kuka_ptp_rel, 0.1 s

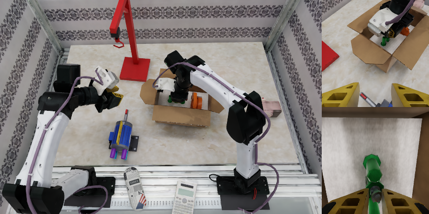R joints 35 114 102 -66 -3 -47, 344 -50 134, 14 16 -98, 98 -15 12, 12. L joints -3 63 69 -52 41 35, 262 165 290, 44 -70 -56, -85 -53 0, 31. Camera -169 3 956, 49 2 -87, 0 -100 -2

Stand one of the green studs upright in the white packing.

R: PTP_REL {A1 0.06, A2 0.48, A3 1.81, A4 -1.58, A5 0.02, A6 0.06}
R: GRIP(7.9)
L: GRIP(30.5)
